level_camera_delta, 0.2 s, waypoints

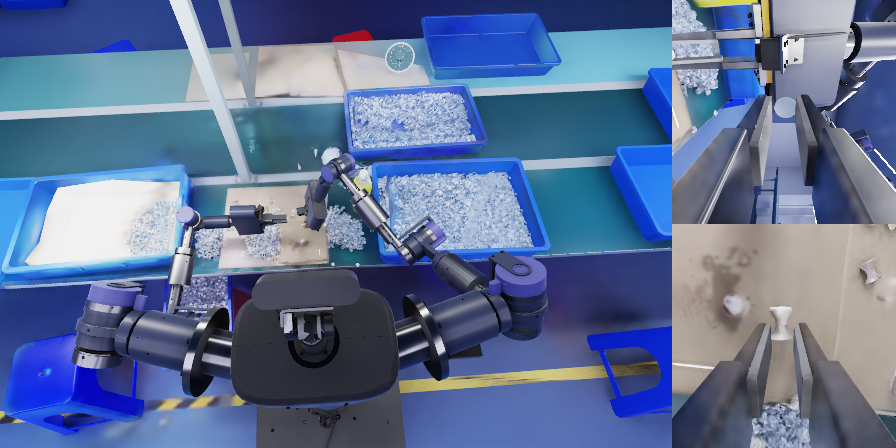R -121 1225 674, -29 95 -5, -16 0 99, 13. L -196 1127 639, 100 0 5, 0 -100 -1, 15. Camera 1286, -1 88 48, 100 1 0

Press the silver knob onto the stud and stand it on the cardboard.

R517404478499510500495 L525500501501501500495
